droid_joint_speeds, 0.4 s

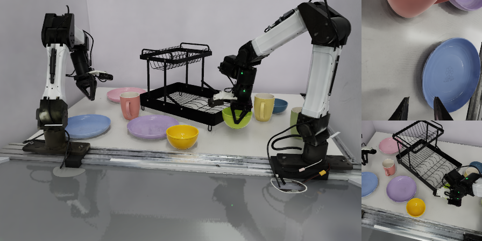R joints 48 88 54 -47 0 -41, 188 -185 76, 10 12 -99, -100 0 -10, 4. L joints 10 127 103 -90 18 92, 334 409 93, -33 -35 -87, -91 -12 40, 34. Camera -853 -112 498, 92 11 -38, 12 -99 0

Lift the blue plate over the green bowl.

[0.00, 0.00, 0.00, 0.00, 0.00, 0.00, 1.00, 0.02, 0.01, -0.08, 0.06, -0.05, -0.08, 0.65]
